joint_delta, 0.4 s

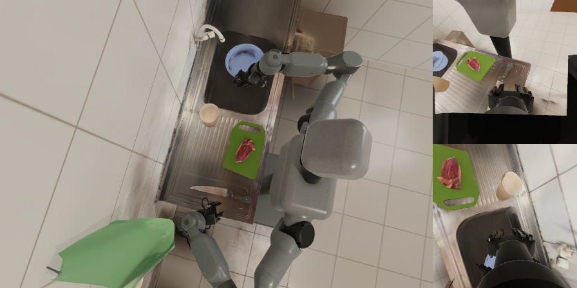R joints 55 -23 -79 127 -3 -31 -74, 361 -431 292, 42 2 -91, 88 -26 40, 32. L joints 115 31 -68 -113 -23 -34 66, 279 209 257, -38 -30 -88, -40 91 -14, 43. Camera 315 160 1578, 5 -19 -98, -97 -25 0

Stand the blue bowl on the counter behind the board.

R500500500500500500500501 L564273364525492525543499
